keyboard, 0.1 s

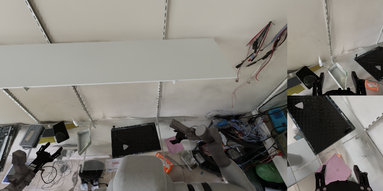R 197 942 412, -47 83 30, 43 -8 90, 70. L -466 792 286, 31 28 91, 95 0 -32, 70. Camera 1047, 0 78 62, 100 0 0

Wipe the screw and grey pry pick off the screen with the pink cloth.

R> a1 f5 q1 l2
